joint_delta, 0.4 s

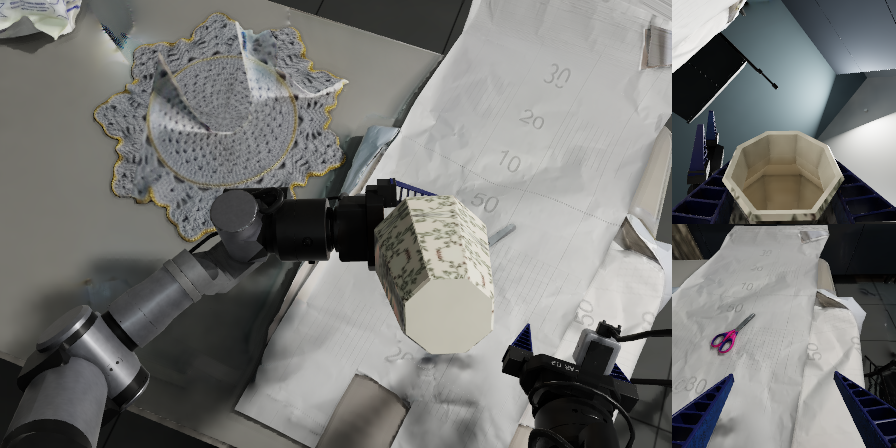R joints -11 -6 -7 -137 -14 86 -92, 444 -217 156, 81 13 -57, 14 -99 -3, 103. L joints -33 30 -20 -77 135 43 50, 502 0 219, 46 -89 7, 64 38 67, 71. Camera 150 -7 1053, 32 16 -93, 43 -90 0

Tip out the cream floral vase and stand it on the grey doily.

L526556554434440473616460
